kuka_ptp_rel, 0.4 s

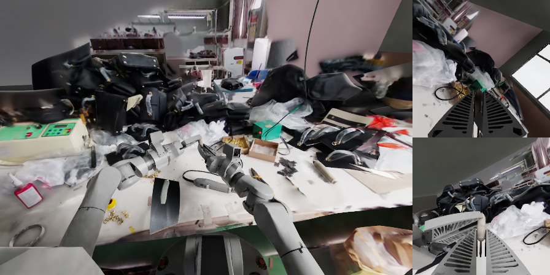R joints -92 1 -13 -105 18 -16 14, 380 42 161, 86 52 -3, 47 -81 -35, 17. L joints 78 13 -5 -95 -55 45 -24, 410 63 187, 72 -69 -4, -43 -50 75, 17. Base. Camera -238 23 581, 86 0 -51, 0 -100 -1

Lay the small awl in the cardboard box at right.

R: PTP_REL {A1 0.00, A2 0.00, A3 -0.21, A4 -0.16, A5 0.00, A6 0.00, A7 0.06}
R: GRIP(10.9)
L: PTP_REL {A1 0.11, A2 -0.05, A3 0.00, A4 0.24, A5 0.00, A6 -0.06, A7 -0.12}
L: GRIP(34.6)
